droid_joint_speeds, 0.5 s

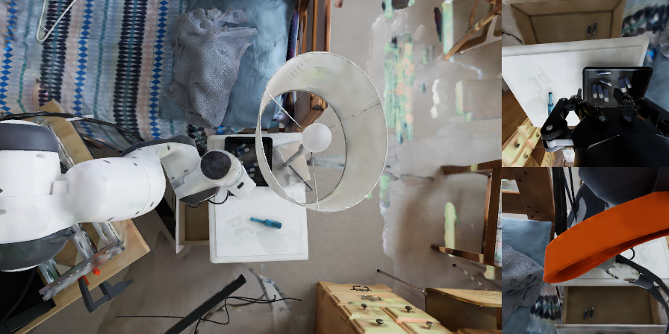R joints -36 40 7 -123 -24 168 27, 515 -250 157, 10 -5 -99, 57 82 1, 76. Camera 501 -345 1230, 6 9 -99, 84 -54 0

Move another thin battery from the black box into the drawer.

[0.11, -0.04, -0.03, -0.03, -0.01, -0.03, 0.11, 0.39]
